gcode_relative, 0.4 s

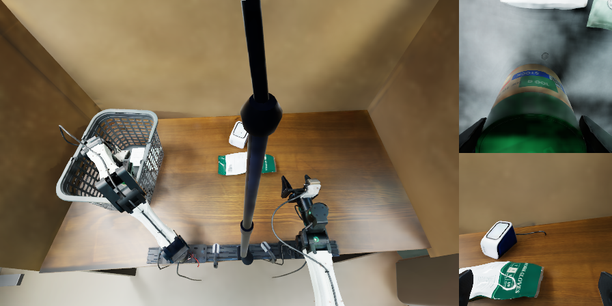R 247 -230 185, 99 12 -3, 11 -98 -19, 102. L 332 529 100, 3 -2 -100, 1 -100 2, 66. Camera -124 41 993, 53 0 -85, -3 -100 -2

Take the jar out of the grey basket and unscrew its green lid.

T2 G91 G1 X-0.5 Y0.2 Z-0.1 A0.1 B-0.3 C-0.2 S25.2
